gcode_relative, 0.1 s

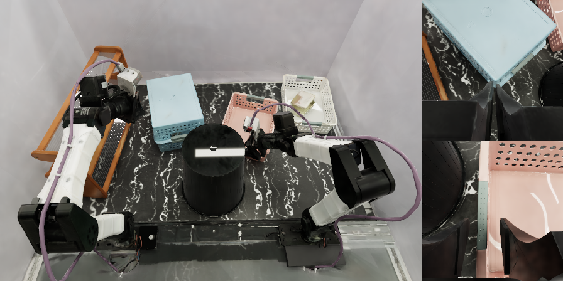R 307 -113 79, 30 80 -52, 95 -31 8, 40. L 338 242 274, 75 -43 -51, -49 -87 1, 0. Camera -199 21 864, 57 0 -82, -2 -100 -1

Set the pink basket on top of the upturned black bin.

T1 G91 G1 X-0.1 Y0.3 Z0.4 A0.0 B0.0 C0.0 S0.0
